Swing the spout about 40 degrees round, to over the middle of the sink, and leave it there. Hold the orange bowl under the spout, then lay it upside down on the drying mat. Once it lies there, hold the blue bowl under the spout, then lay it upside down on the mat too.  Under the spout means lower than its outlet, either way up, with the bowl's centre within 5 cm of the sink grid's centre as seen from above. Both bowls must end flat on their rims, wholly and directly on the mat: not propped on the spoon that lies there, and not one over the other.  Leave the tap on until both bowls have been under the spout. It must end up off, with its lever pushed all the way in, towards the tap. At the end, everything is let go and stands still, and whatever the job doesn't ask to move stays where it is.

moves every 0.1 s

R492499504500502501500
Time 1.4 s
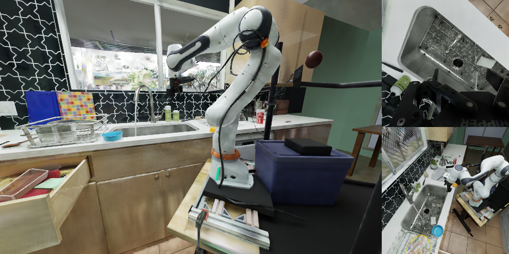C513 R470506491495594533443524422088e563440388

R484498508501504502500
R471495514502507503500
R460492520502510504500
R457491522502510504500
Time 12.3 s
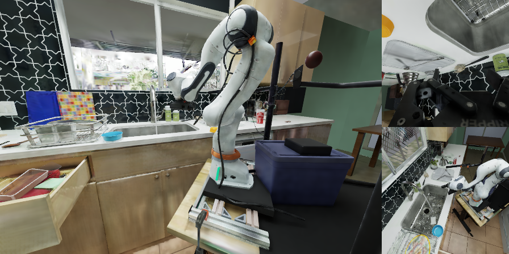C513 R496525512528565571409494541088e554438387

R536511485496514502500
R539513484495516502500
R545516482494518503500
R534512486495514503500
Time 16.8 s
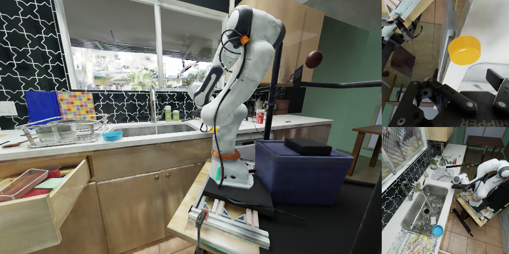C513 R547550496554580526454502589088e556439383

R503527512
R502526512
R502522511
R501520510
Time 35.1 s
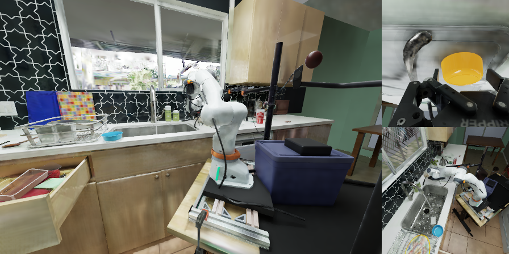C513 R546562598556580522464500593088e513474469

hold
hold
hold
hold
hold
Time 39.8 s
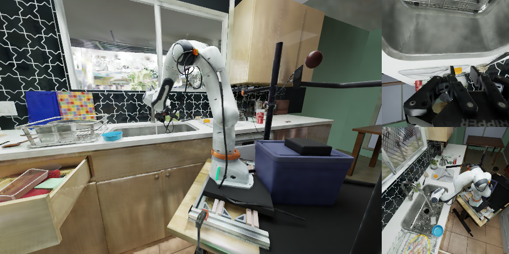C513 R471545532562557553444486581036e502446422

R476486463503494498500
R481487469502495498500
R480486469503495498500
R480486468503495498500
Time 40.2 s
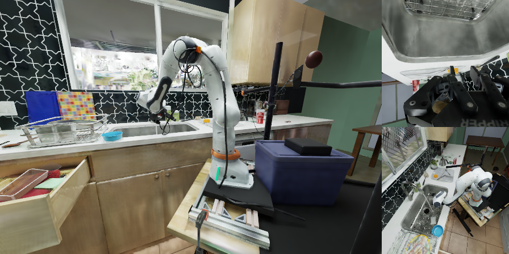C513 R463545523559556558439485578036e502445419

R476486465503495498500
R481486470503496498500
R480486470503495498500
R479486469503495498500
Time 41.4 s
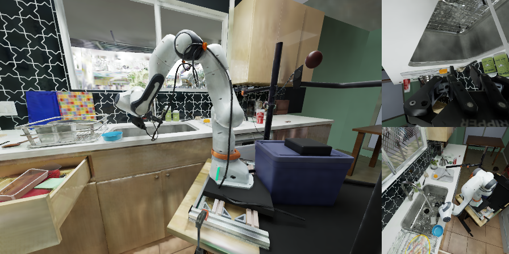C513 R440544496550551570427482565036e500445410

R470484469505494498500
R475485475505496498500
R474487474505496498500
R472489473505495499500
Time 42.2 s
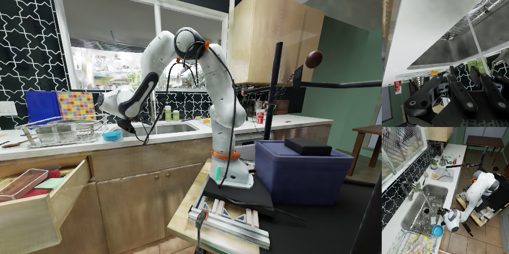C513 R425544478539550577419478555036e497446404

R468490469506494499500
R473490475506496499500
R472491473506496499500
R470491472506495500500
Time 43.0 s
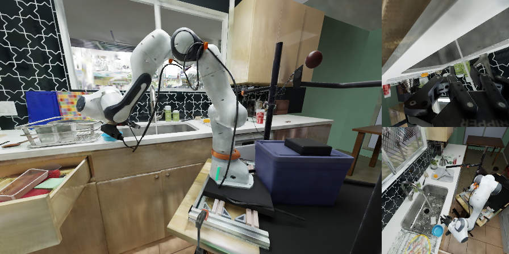C513 R409545460527547584413474543036e493450398

R467491468506494500500
R473491474506496500500
R474492474506496500500
R475491477505497500500
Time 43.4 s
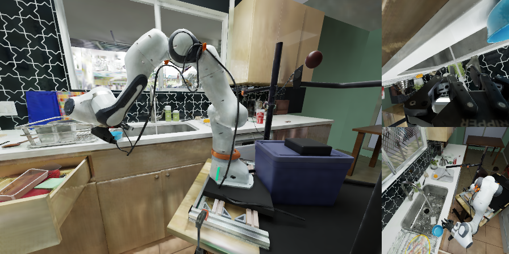C513 R402545451521545587411472536036e490452395

R476491479505497500500
R479490481505497500500e489512486
R482491484505498500500e491511487
R486490489504499500500
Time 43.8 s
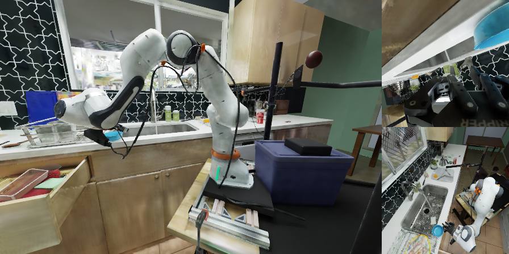C513 R397545445517543588410470532036e488454392

R488491491504500500500
R489490493503500499500
R490490494503500499500
R490490493503500499500
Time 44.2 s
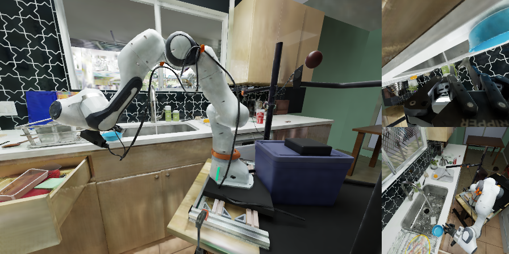C513 R394545443516543589410470530036e487456390

R490490493503500499500
R491490493504500499500
R493490495503500499500
R494490497503501499500
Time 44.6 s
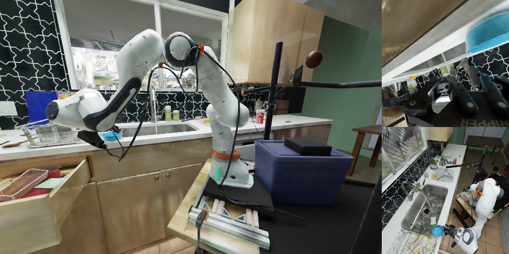C513 R393546441514543589410469529036e486456390

R495490498503501499500
R496490499503501499500
R497490499503501499500
R497490499503501499500
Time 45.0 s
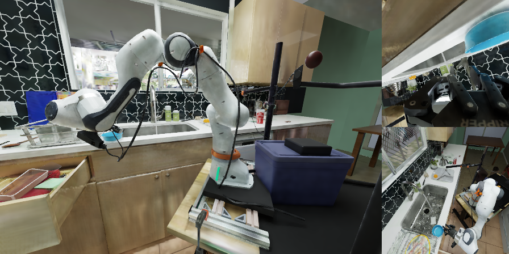C513 R393545441515542590410469530036e486457389

R497491499
R497494499
R498497500
hold
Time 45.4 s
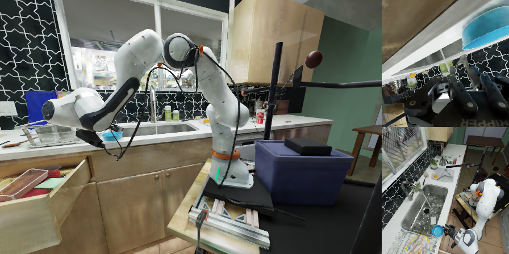C513 R392543441515540590410468529036e485457389

hold
hold
hold
hold
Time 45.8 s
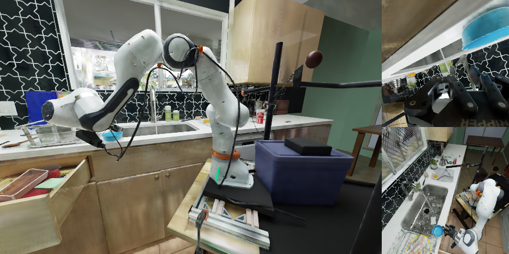C513 R392543441515540590409469529036e485458389

R500502503
R499505506
R498509512
R496513517
R494518519
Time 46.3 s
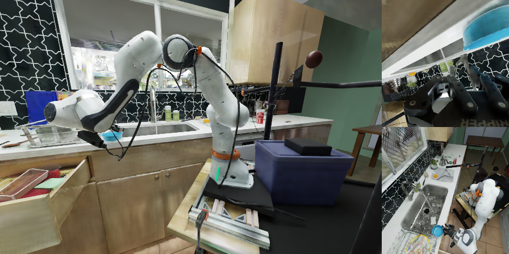C513 R392544444517539591409470530036e484458389

R491521519
R491518514
R490517510
R490516507
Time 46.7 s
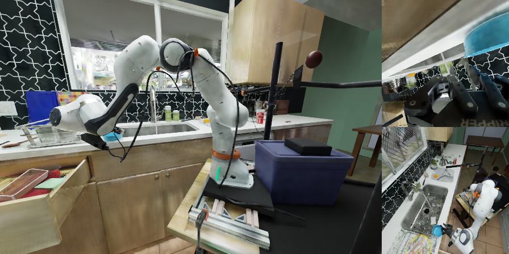C513 R391548448517539591409471530036e482460391

R490516505498499502500
R491513504499499502500
R492512504499499503500e496506494
R492513503498499503500e497506493
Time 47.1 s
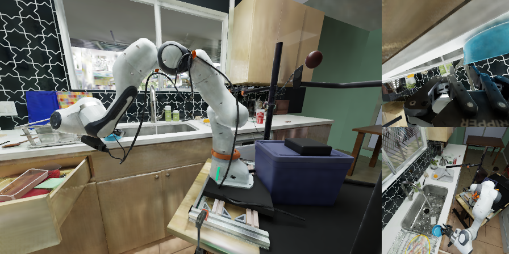C513 R390551449517538591409471529036e480462390

R492513503498499503500
R494513501498500503500
R495513499498500503500
R496511498497500503500
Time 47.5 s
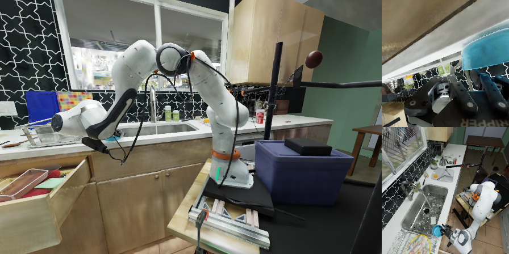C513 R389553450516538591409471528036e479463389

R496509498497500503500
R497507498497501503500
R497506499497501503500
R498506499497501503500
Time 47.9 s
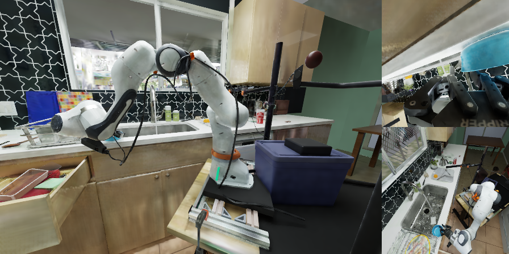C513 R388554450516538591409471528036e479464389

R499506499497501503500
R499506498498501502500
R500504498
R500503499
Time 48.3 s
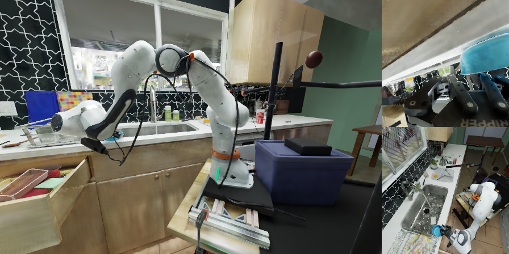C513 R388555449516540590409470529036e479464389

hold
hold
hold
hold
hold
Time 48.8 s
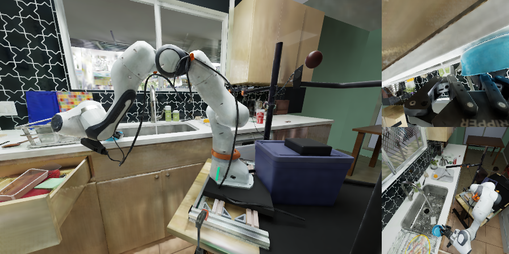C513 R388555449516540590409470529036e479464388

R500500500500500500464
R500500500500500500464
R500500500500500500466
R500500500500500500477
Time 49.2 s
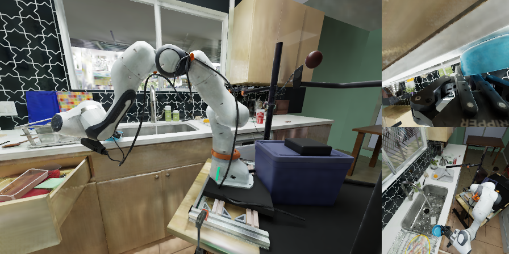C513 R388555449516540590409469529010e479464388

R500500500500500500486
R500500500500500500493
R500500500500500500493
R500500500500500500493
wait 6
R504494502
R507487503
R515475510
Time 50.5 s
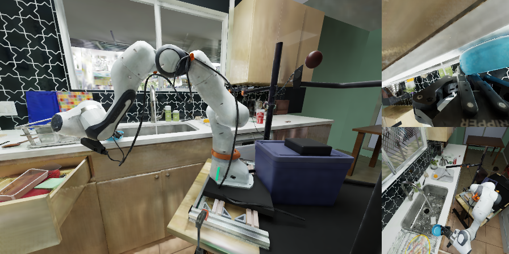C513 R388555449516540590410469530006e479464389

R523463516
R531460526500501499493
R537462533500502498493
R536469533
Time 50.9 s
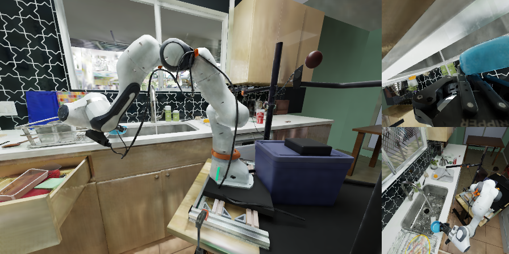C513 R393546456519541589411468533006e484458391

R535478537501502497493
R534485539501502497493
R533489542501502498493
R526492534
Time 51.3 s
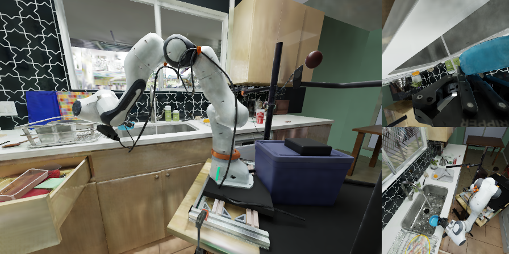C513 R401543467524540589413468538006e487454395

R524493534500501498493
R525493535500501499493
R526492539500502499493
R522493533
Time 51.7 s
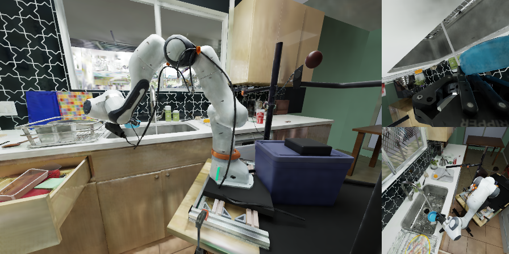C513 R407542478529539587415468543006e488453399

R523492534499501499493
R524492535499501499493
R526492539499501498493
R522493532
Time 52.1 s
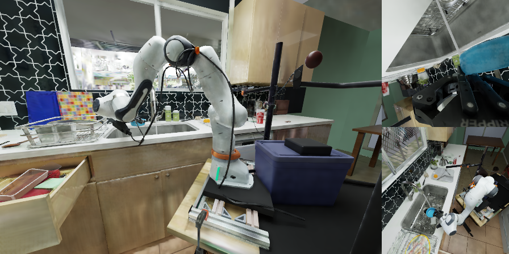C513 R413541489533539586418468547006e489452402

R523493533499500498493
R524493534499501498493e511491508
R526492539500501498493
R522493531
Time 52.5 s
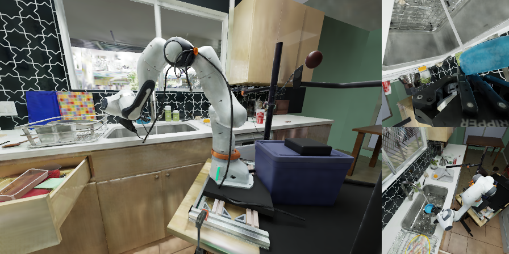C513 R419540499537539584420467551006e489452405

R523494532499501498493
R523495533499501498493
R525495539499502498493
R521496533
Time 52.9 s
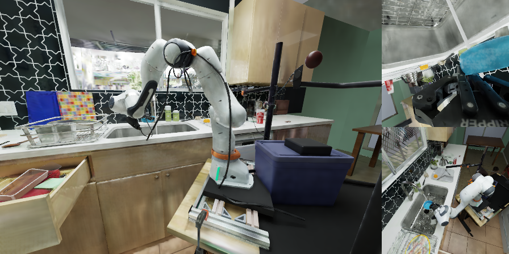C513 R425538509541539582423467554006e490452407

R520496532499500498493
R517496528500500497493
R515496526
R513497524500499497493
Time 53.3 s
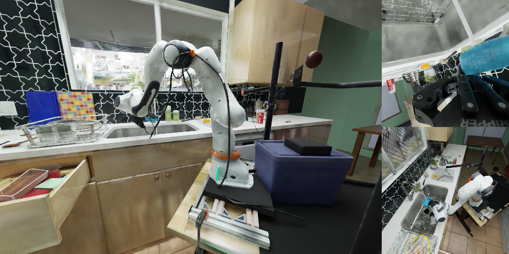C513 R430538517544540581425467557006e490451410

R511497521500499497493
R508498516500499497493
R506498514500499497493
R504497513500498497493
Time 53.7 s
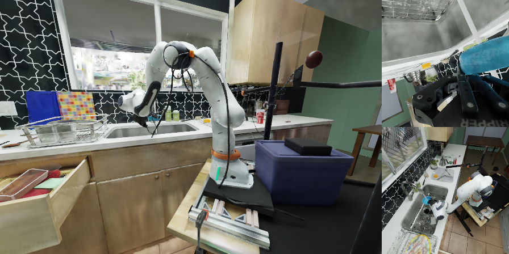C513 R433538521546540580426467559006e490452411

R503497514500498497493
R503497515500498497493
R504496515500498497493
R504496514500498497493
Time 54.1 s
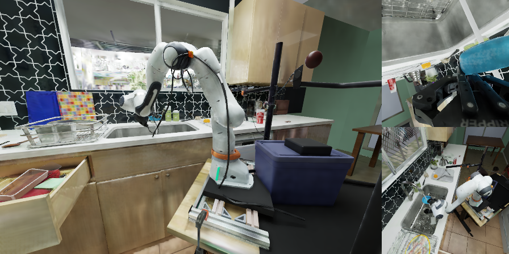C513 R434538523546540579426468559006e490452412

R502497512500498497493
R500497509500498498493
R499497507500498498493
R499497506500498497493
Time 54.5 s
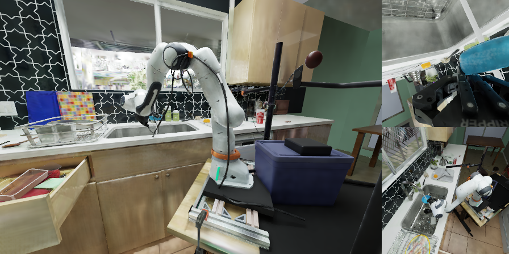C513 R435537525547540579427467560006e490452413

R500498506500498497493
R500498505500498497493
R500498505500498498493
R500498504
